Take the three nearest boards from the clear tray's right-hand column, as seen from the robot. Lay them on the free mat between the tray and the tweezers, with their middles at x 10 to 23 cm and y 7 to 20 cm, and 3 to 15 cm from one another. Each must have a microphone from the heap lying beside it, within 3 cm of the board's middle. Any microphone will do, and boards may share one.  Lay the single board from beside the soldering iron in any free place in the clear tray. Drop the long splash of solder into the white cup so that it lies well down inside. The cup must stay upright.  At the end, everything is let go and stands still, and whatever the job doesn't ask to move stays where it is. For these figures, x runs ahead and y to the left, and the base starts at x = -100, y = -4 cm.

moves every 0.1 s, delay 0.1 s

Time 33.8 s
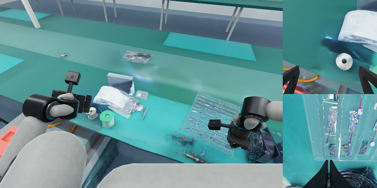C546 R597646311514598489553502585003e617538266 L433612348486566573597523498089e429595237

R500499504
R500500502
hold
hold
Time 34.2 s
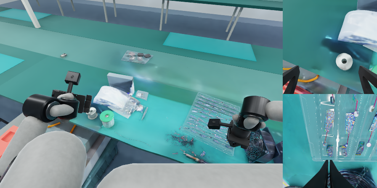C546 R597645312514599490552501585003e617538266 L433612348486566573597523498089e429595237

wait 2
R500503499500500500496
R501507499
R500509498
R500508499
R499506501
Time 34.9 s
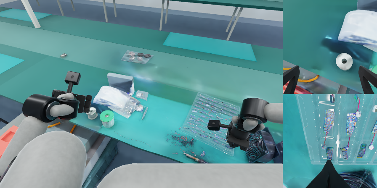C546 R598648311514599490552501585000e617539266 L433612348486566573597523498089e429595237

R500504502
R500504501
R500505500
R497504499
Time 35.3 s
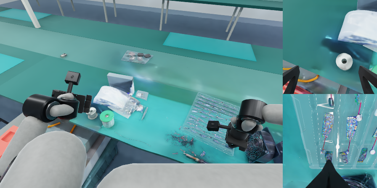C546 R598650312514599490552501585000e617541267 L433612348486566573597523498089e429595237

R494502498
R493501497
R492501496
R493499496
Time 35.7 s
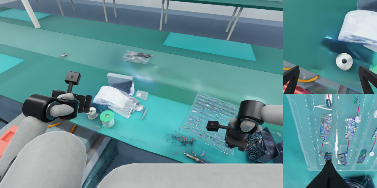C546 R598650312515598492552499585000e617541267 L433612348486566573597523498089e429595237

R493497496
R495494496
R497492496
R498495496
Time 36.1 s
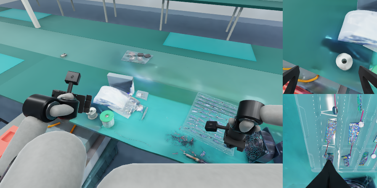C546 R596649312514599492551499586000e617541267 L433612348486566573597523498089e429595237

R501496497
R500498497
R500498497
R499499496
R499499497
R499499497
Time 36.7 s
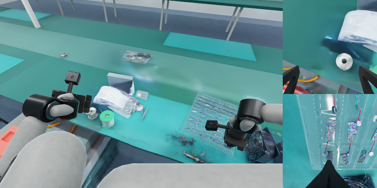C546 R596648312514599492552499586000e617541267 L433612348486566573597523498089e429595237

R500499498
R500500498
hold
hold
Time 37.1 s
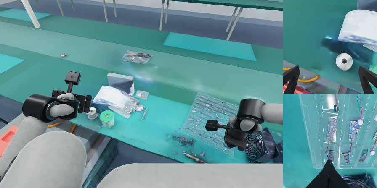C546 R596648312514599491552500585000e617540267 L433612348486566573597523498089e429595237

hold
R503502500
R506504501
R506505501
R505505501
R503506502
R502507502
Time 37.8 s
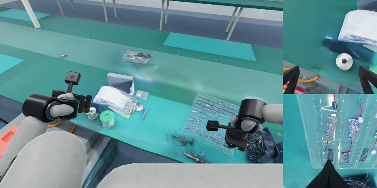C546 R597649312514599491552501585000e617540267 L433612348486566573597523498089e429595237

R501506500
R497503500
R496501501
R497502501
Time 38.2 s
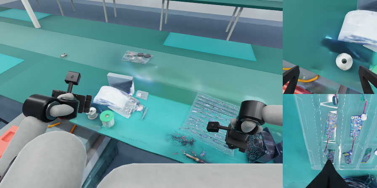C546 R598650311514598490553501585000e617541267 L433612348486566573597523498089e429595237

R497500501
R497497501
R498494501
R499493501
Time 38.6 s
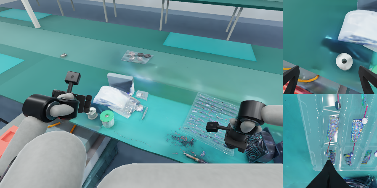C546 R596650311514599491552501585000e617541267 L433612348486566573597523498089e429595237

R501495501
R501498501
hold
hold
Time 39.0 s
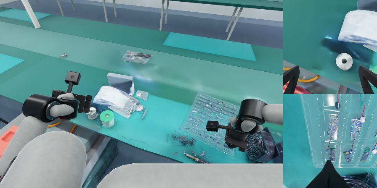C546 R596648311514599491552500585000e617540266 L433612348486566573597523498089e429595237

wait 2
R500503501500500499500
R501505503
R501505503500501499515
R500503503501500499515
R501504502501500499514
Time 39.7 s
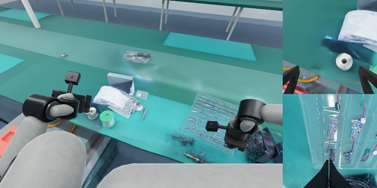C546 R596649311515598491552500585007e617541267 L433612348486566573597523498089e429595237

R500506501
R499508500
R498509500
R499505501
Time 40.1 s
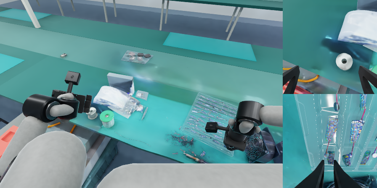C546 R596650311516598491552499585014e616542267 L433612348486566573597523498089e429595237

R500505501
R501504501500500500493
R501503502500500500493
R502501503
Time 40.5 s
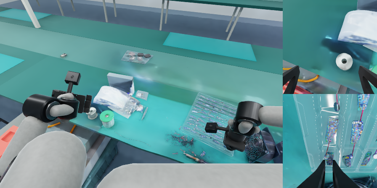C546 R596651311516598491552500585008e616542267 L433612348486566573597523498089e429595237

R502500504
R502498504
R503495504
R502491504
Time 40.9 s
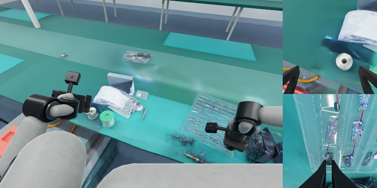C546 R596651311516598490552500585008e616542267 L433612348486566573597523498089e429595237

R502487505
R502490503
R500496501
R501500500
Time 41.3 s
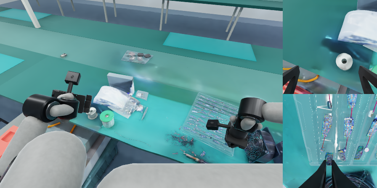C546 R597647312515598491552499585008e617540267 L433612348486566573597523498089e429595237

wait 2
R493488505500499500500
R485476510500497500500
R473476519501496501500
R469485523502495501500
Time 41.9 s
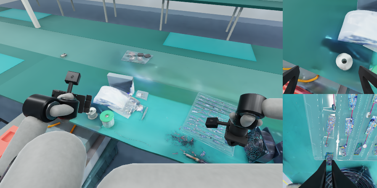C546 R594642313516598490551500586008e616538268 L433612348486566573597523498089e429595237

R464492523501495501500
R464495522501495500500
R464496526502495501500
R466497526502496500500
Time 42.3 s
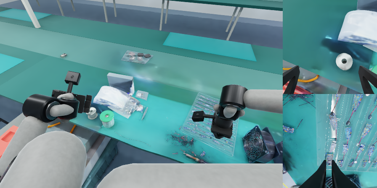C546 R580639319516598491545501589008e612541275 L433612348486566573597523498089e429595237

R480497518
R477498518502497501500
R475498520501497500500
R467498525501496500500e475503526
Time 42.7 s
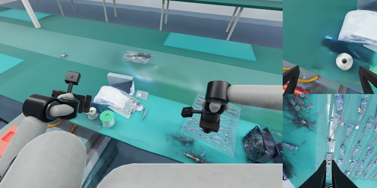C546 R570639326516598491542501591008e606545283 L434612348486566573597523498089e429595237

R474498517501497501500e482498518
R476498515501497501500
R474500517501497500500
R466500522501496500500
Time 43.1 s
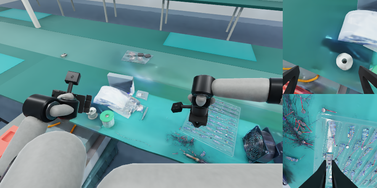C546 R562639332516598492539501592008e599545289 L433612348486566573597523498089e429595237

R474498515501496501500
R478498515501497500500
R476500517501497499500
R466501521501496500500e466497519
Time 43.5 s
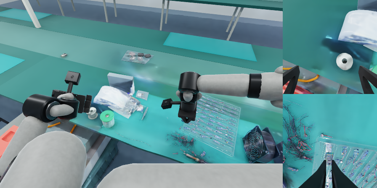C546 R552639338516598493535501594008e591547295 L433612348486566573597523498089e429595237

R473499513501496501500e475493513
R476500516501497500500
R475503519501497500500
R467506519501495501500
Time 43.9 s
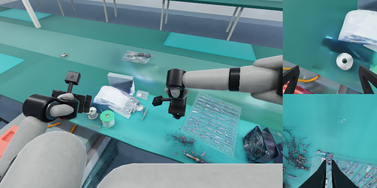C546 R543640344517598494532500595008e581546300 L433612348486566573597523498089e429595237

R474503512501496501500
R482508509500497500500
R488513509
R490515508501498500500
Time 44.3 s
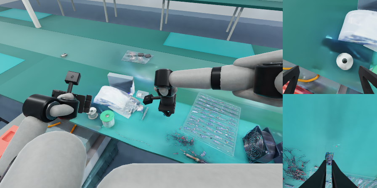C546 R534642349517598495528500596008e572548304 L433612348486566573597523498089e429595237

R487513503
R490509501
R496508502e491501501
R498509501e492501501
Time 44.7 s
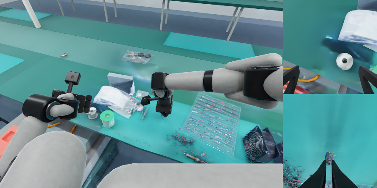C546 R531646350517599496526500596008e568550304 L433612348486566573597523498089e429595237

R499509501
R497506503
R497507502
R498509501
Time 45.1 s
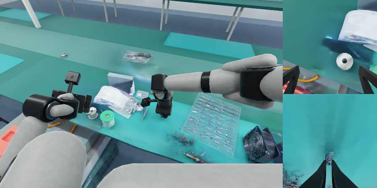C546 R531649350517598495526500596008e567551304 L433612348486566573597523498089e429595237

R498506501
R498503502
R498501503
R499501503
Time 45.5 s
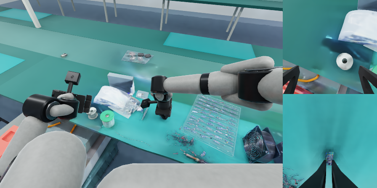C546 R531650350517598495527501596008e566552304 L433612348486566573597523498089e429595237

R499501503
R499501503
hold
hold
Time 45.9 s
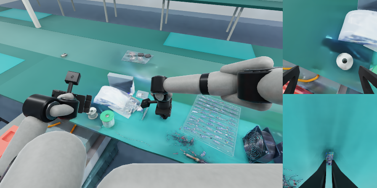C546 R531650350517598495526500596008e566552304 L433612348486566573597523498089e429595237

hold
hold
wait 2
R500500500500500500513
R500500500500500500513
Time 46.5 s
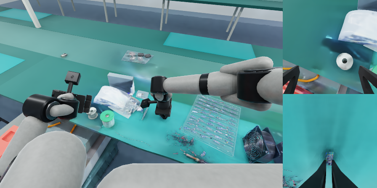C546 R531651351517599496526500597010e566552304 L433612348486566573597523498089e429595237

R500500500500500500510
hold
hold
hold
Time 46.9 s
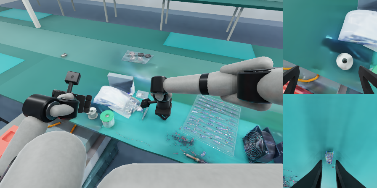C546 R531651351517599496526500597020e566551304 L433612348486566573597523498089e429595237

hold
R500492500
R500485500
R502478496499494501500
R508474493499490501500
R518478483499487502500
R525482477499485502500
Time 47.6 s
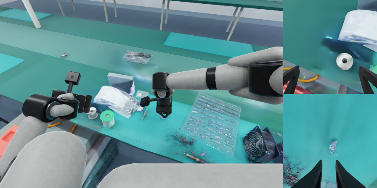C546 R531643349515599498515500599020e571545304 L433612348486566573597523498089e429595237

R523489481499490501500
R524492483499490501500
R522494477499486502500
R521495478499488501500
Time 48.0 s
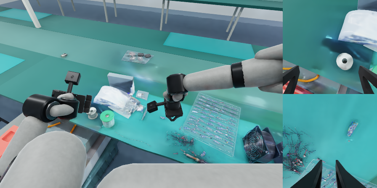C546 R538640340512599499497502600020e582537299 L433612348486566573597523498089e429595237

R524496481500490501500
R524496479500486502500
R520497479499489501500
R523498480500490501500
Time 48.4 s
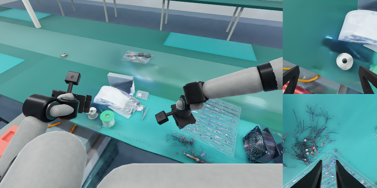C546 R546639330509600499478503598020e590529293 L433612348486566573597523498089e429595237

R522496479501486503500
R519497478499489502500
R523498480499490501500
R521496480501485502500
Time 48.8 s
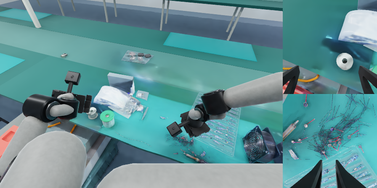C546 R554640322507600499462503593020e596524286 L433612348486566573597523498089e429595237

R518497479500489502500
R522499481500491501500
R517498483501488502500
R517500479499488502500e515495479
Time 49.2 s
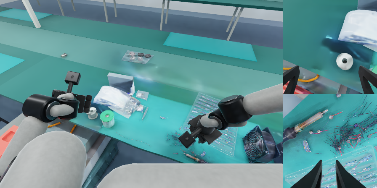C546 R560639314504600500446502584020e600519280 L433612348486566573597523498089e429595237

R515503484499491502500e515501482
R511505489500494501500
R508507487499495501500
R507506490499495501500
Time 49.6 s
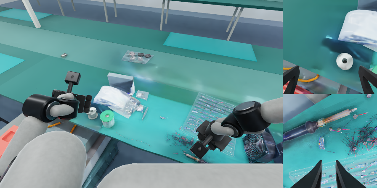C546 R565640309501600501435500576020e604518275 L433612348486566573597523498089e429595237

R504506495
R504507499e508511496
R502509498e509513496
R502506497
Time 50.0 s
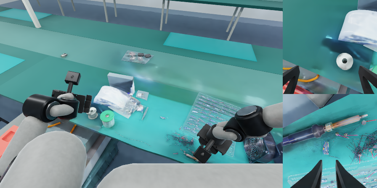C546 R566643307500600501432499573020e605520274 L433612348486566573597523498089e429595237

R501506495
R501505499
R501503500
hold
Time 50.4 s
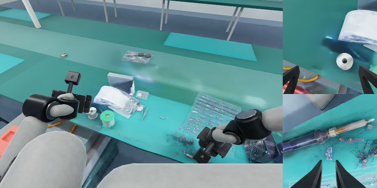C546 R566645305500600499432500574020e607523274 L433612348486566573597523498089e429595237

R501499503
R501499503
R501499503
R501500502
hold
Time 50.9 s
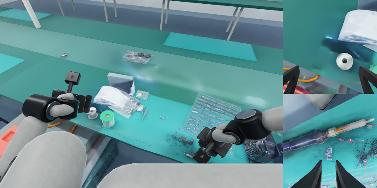C546 R566645306500600500432500574020e607523274 L433612348486566573597523498089e429595237

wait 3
R499503499
R499506498
R498508496
R498505497
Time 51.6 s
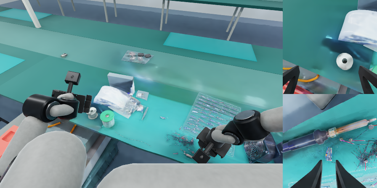C546 R566647306500600500433500574020e607524275 L433612348486566573597523498089e429595237

R499505498
R500507499e504509499
R500509499e504511499
R500508497
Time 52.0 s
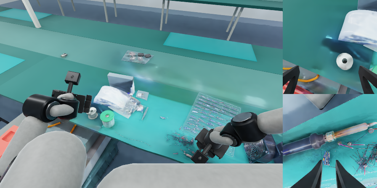C546 R565649307499600502432498573020e607526275 L433612348486566573597523498089e429595237

R503507494
R503506498
R501506499
R500506499
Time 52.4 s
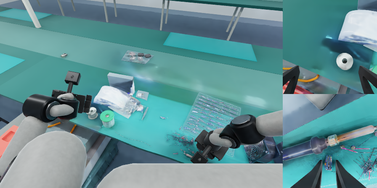C546 R566651305500600500433500574020e607528276 L433612348486566573597523498089e429595237

R500506499
R500500500
R500500500
R500499499
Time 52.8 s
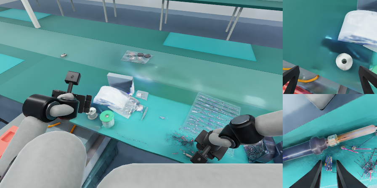C546 R566651306500600500433500574022e607529276 L433612348486566573597523498089e429595237

hold
R500498499
R500497498
R500498497
R500500498500500500486
R500500498500500500486
R501500498500500500494
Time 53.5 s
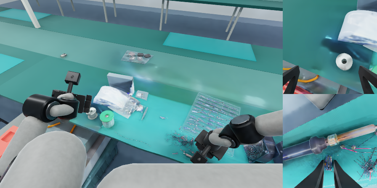C546 R566651306500600500433500574012e607529276 L433612348486566573597523498089e429595237

R500500498
R500500498
R500500498
hold
hold
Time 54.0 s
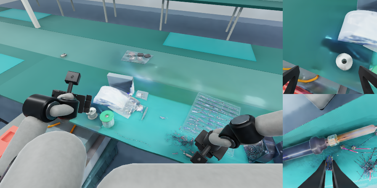C546 R566651306500600500433500574010e607528276 L433612348486566573597523498089e429595237

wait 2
R500493500
R500485500
R501484501500506500500
R503488501500511499500
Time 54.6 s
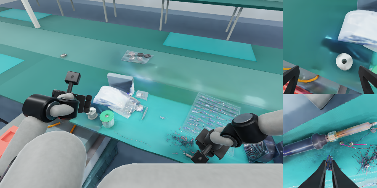C546 R566648306500600501433499574010e608526274 L433612348486566573597523498089e429595237

R507490501499516499500
R508489503499519499500
R513489506500520498500
R515491505500520499500
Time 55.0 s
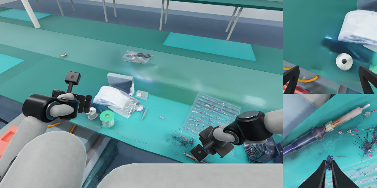C546 R569644306502600500451501587010e609524271 L433612348486566573597523498089e429595237

R518494505500520499500
R519495506500521499500
R518497504500520499500
R518499504500520499500
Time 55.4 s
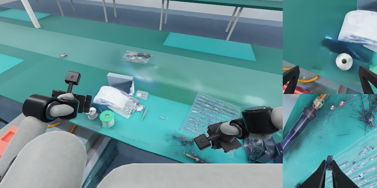C546 R576641308504600499476502597010e611523267 L433612348486566573597523498089e429595237

R518499505500520499500
R519500505500520499500
R520501504500520499500
R522502504500521499500e506508495
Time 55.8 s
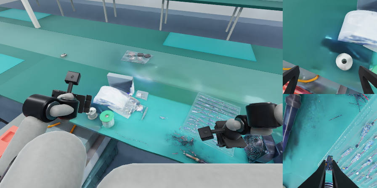C546 R582639310505600498503501600010e613524265 L433612348486566573597523498089e429595237

R523503504500521498500
R521505502500521499500
R517507501499520499500
R518507503500520498500
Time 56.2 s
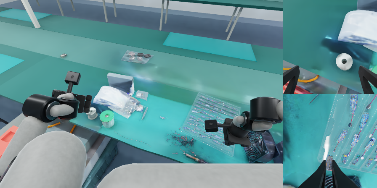C546 R590640312506600497530501595010e615526264 L433612348486566573597523498089e429595237

R510505502500512499500
R505507499499510500500
R505509499499512500500
R505507502500508499500
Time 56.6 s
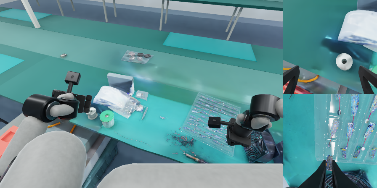C546 R594642312506600496548500588010e615529265 L433612348486566573597523498089e429595237

R501508500499503500500
R498508500
R499509501
R500507501
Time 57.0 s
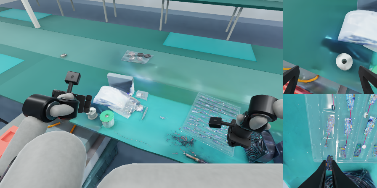C546 R595644312507600495552501586010e615531266 L433612348486566573597523498089e429595237

R499507502
R498507503
R499506502
R498503502
